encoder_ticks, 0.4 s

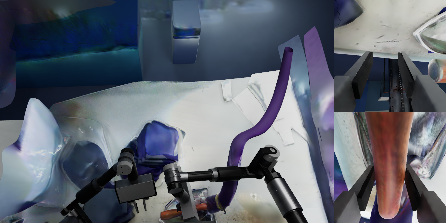R joints 159 -101 -165 -92 80 124 0, 206 -62 106, -12 -28 -95, 97 17 -17, 30. L joints -109 -86 143 -119 -64 127 -100, 214 157 110, -55 -10 -83, 18 -98 0, 26. Camera 57 46 1337, 44 -1 -90, -4 -100 -1
3858,904,174,997,2953,3458,2052,30,810,1068,3681,694,1324,3492,906,26

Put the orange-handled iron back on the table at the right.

3858,904,175,997,2953,3458,2049,42,810,1068,3681,694,1324,3492,906,26
